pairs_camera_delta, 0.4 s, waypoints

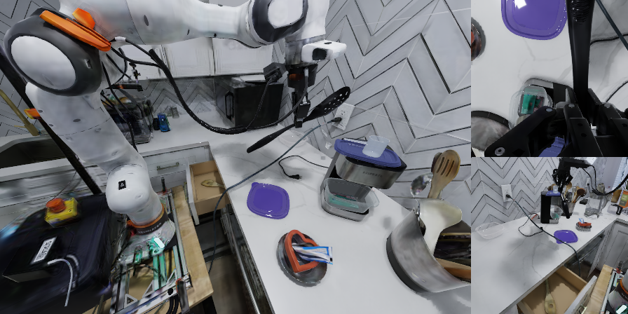R 203 -111 485, 17 81 57, 13 -59 80, 15. Camera 515, -2 -82 -57

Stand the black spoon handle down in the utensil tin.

position x=+31 y=+11 z=-56 rotation rx=-2.0 ry=+3.6 rz=-5.9 grip=-15
